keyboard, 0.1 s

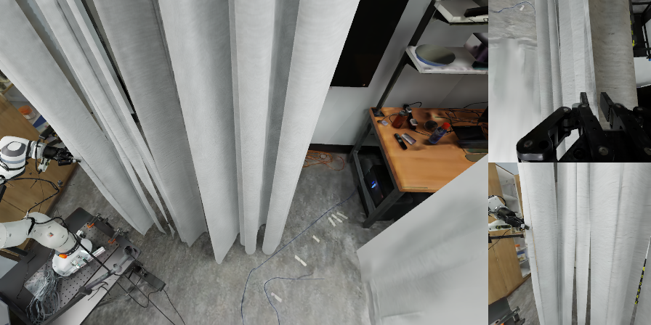R -964 1150 863, 86 50 5, -6 0 100, 22. Camera 2391, 0 81 59, 100 0 0

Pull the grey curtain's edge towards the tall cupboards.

> z4
